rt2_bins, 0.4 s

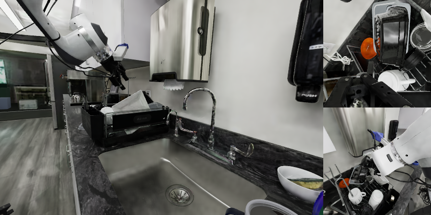R 694 238 301, 68 0 -73, -64 -47 -60, 79. Camera 196 -395 307, 79 60 -16, 61 -79 3

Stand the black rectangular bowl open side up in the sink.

0 142 135 109 128 128 128 28
